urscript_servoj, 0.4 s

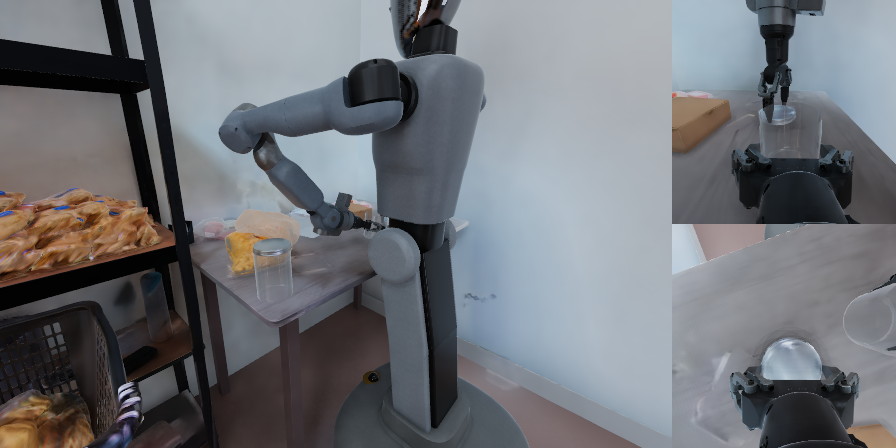R joints 72 28 -140 120 -21 17 -41, 296 -335 30, 0 0 -100, 34 94 0, 93. L joints 159 70 -69 -102 -64 -29 -8, 272 -189 41, -1 -94 -33, -100 1 0, 87. Camera -383 712 397, 67 -68 -30, -72 -70 0
servoj([1.2650, 0.4906, -2.4490, 2.0892, -0.3744, 0.3018, -0.7144]) # right
rq_move(24) # right
servoj([2.7787, 1.2274, -1.2094, -1.7877, -1.1213, -0.4990, -0.1418]) # left
rq_move(40) # left

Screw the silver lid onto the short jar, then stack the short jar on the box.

servoj([1.6941, 0.3865, -2.6265, 2.1504, -0.4736, 0.6668, -0.7731]) # right
rq_move(70) # right
rq_move(95) # left
